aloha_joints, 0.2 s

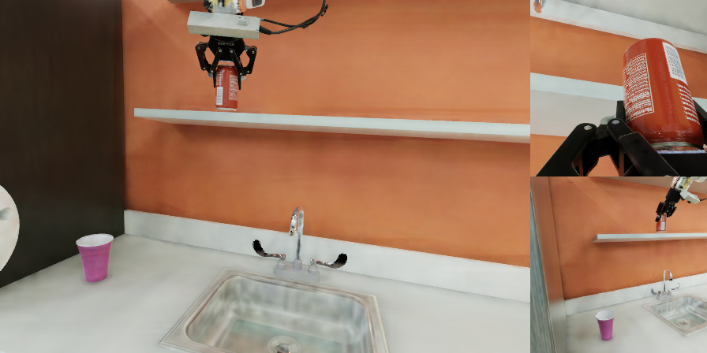R joints 7 -21 -15 -115 12 128 -32, 572 -57 573, 56 18 -81, -29 96 1, 58. Camera -95 -344 450, 96 25 -15, 26 -96 6
[0.129, -0.369, -0.268, -2.014, 0.204, 2.228, -0.558, 0.66]

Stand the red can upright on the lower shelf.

[0.095, -0.334, -0.255, -1.870, 0.149, 2.103, -0.457, 0.20]
